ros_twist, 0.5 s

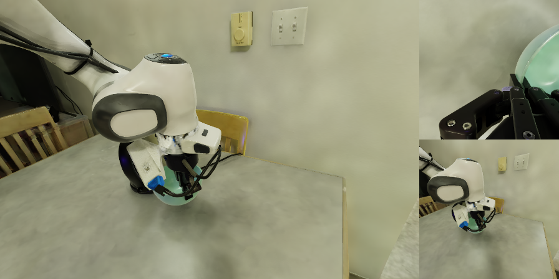R 602 -195 92, 12 11 -99, 51 85 16, 5. Camera 279 -473 460, 76 46 -45, 48 -87 -8

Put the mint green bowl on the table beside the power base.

twist: {linear: {x: -0.004, y: -0.004, z: 0.009}, angular: {x: 0.00, y: -0.01, z: 0.00}}
gripper: {position: 0.000}
